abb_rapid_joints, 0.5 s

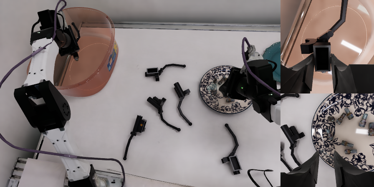R joints 16 89 48 -3 -7 27, 369 -159 107, 65 31 -69, 2 -92 -39, 25. L joints 13 128 118 -42 -3 -6, 536 457 150, 56 22 -80, 37 -93 0, 28. Camera 2 3 876, 40 18 -90, 7 -98 -16
T_ROB_R: MoveAbsJ [16.1,89.0,48.2,-2.5,-7.1,27.3], vmax, fine, tool0;
T_ROB_R: g_MoveTo 25.4;
T_ROB_L: MoveAbsJ [12.6,128.4,117.7,-42.1,-2.8,-5.8], vmax, fine, tool0;
T_ROB_L: g_MoveTo 28.0;

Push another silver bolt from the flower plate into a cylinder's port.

T_ROB_R: MoveAbsJ [14.3,88.6,45.8,1.7,1.0,16.7], vmax, fine, tool0;
T_ROB_R: g_MoveTo 25.0;
T_ROB_L: MoveAbsJ [13.0,137.3,119.7,-40.4,-1.3,-4.4], vmax, fine, tool0;
T_ROB_L: g_MoveTo 0.0;
